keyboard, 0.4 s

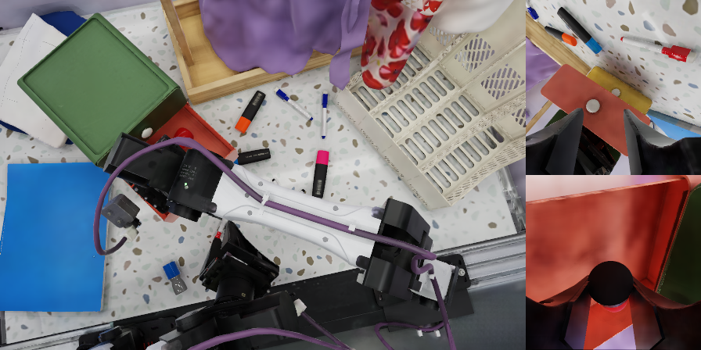R -180 632 150, -49 84 24, -61 -53 59, 39. L -66 630 4, 7 75 66, -56 58 -60, 43. Camera 758, 0 98 18, 100 0 0

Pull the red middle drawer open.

R> d1 f3 x39
